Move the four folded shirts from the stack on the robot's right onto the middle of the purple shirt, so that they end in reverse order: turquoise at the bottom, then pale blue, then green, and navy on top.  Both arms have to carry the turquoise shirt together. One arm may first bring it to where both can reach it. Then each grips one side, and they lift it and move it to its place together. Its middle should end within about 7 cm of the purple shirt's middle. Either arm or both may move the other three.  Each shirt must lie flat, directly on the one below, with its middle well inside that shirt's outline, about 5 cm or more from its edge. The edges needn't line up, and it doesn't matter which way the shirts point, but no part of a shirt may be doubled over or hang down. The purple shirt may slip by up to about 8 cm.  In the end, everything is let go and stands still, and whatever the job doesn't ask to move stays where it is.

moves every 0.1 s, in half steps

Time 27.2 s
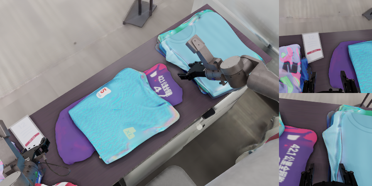C565 R545727382454577545571501571056e627640301 L422693295476576560585486551055e432639176

R509500508
R506500506
R504500505
R503500502
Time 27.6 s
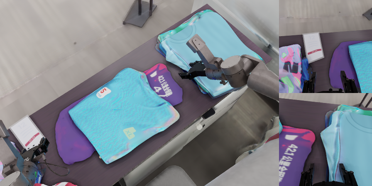C565 R546727382455577546571500570056e627640301 L422693295476576560585486552055e432638176

hold
hold
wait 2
R497508498500500500460
R494514494500500500460
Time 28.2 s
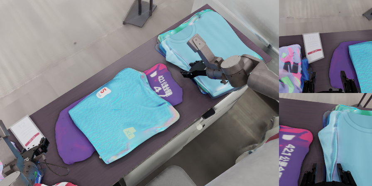C565 R547727383456576547572499570035e627640301 L422693295476576560585486552055e432638176

R490512489499500502460
R494508491499498502475
R500504496499500502488
R499504497500500500492
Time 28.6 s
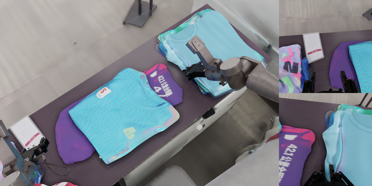C565 R546728382455576547571500570009e626641301 L422693295476576560585486552055e432638176

R499504497498500499492
R498504496498500499492
R494490491
R487476487
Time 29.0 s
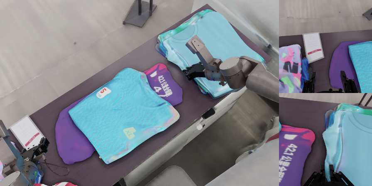C565 R546727382456577546572499570009e627640301 L422693295476576560585486552055e432638176

R474456478499496502492
R458440476
R465454487504498505492
R479476496
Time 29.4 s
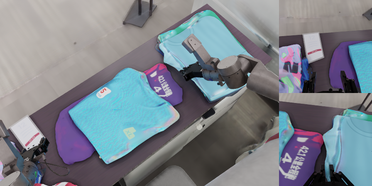C565 R542721377456577545571499571009e629638300 L422693295476576560585486552055e432638176

R492490502
R491490504
R491488504
R491488504
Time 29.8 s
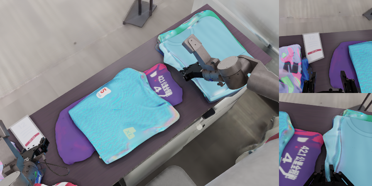C565 R542720377455577546571500571009e629638300 L422693295476576560585486552055e432638176

R493492503
R496496502
R496496502
hold
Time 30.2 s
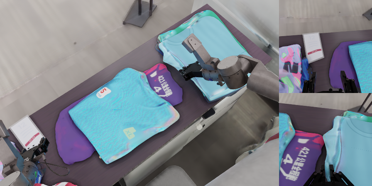C565 R541720378455576546571500571009e629639300 L422693295476576560585486552055e432638176

hold
R479484484500498500492
R460468470
R444468457499496502492
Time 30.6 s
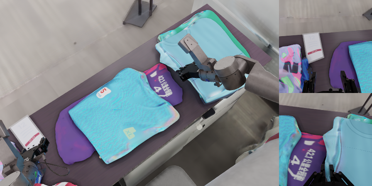C565 R538717375455577546571499571009e629639300 L422693295476576560585486552055e432638176

R443478456
R440490452500496500492
R439496451
R439500451
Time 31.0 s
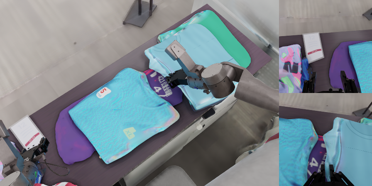C565 R526714366454577545569499572009e624645298 L422693295476576560585486552055e432638176

R439500451499496502492
R438500448
R439498451500496500492e460542477
R437500450e457542475
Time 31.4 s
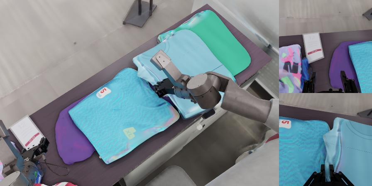C565 R514714356454577544568499574009e617652295 L422693295476576560585486552055e432638176

R437500450499496502492
R437500450
R439498451
R437498450499496502492
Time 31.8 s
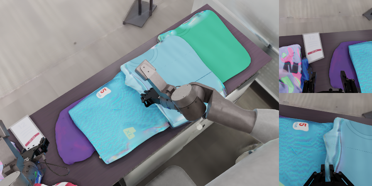C565 R503714347453577543567499575009e609658291 L422693295476576560585486552055e432638176

R437498450
R440500452e452528474
R440502450499496502492
R440502450
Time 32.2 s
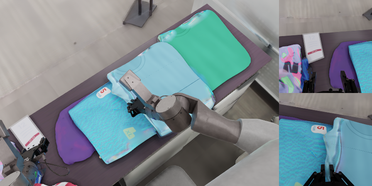C565 R491714338451576542565500576009e600663287 L422693295476576560585486552055e432638176

R441502451500496500492
R440502450
R440502450500496500492
R440506450
